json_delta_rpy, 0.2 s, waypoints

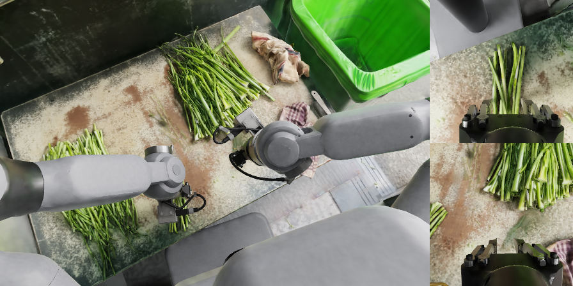R 347 -117 104, 30 12 -95, 37 -93 0, 29. L 296 84 14, 0 0 -100, 19 98 0, 49. Camera 122 24 914, 32 -11 -94, -32 -95 0

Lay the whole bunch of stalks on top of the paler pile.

{"right": {"position": {"x": -0.1, "y": -0.1, "z": -0.2}, "rotation": {"roll": 0.0, "pitch": 0.0, "yaw": -0.1}, "grip": 0.34}, "left": {"position": {"x": 0.1, "y": -0.3, "z": -0.3}, "rotation": {"roll": -0.1, "pitch": 0.0, "yaw": 0.0}, "grip": 0.45}}
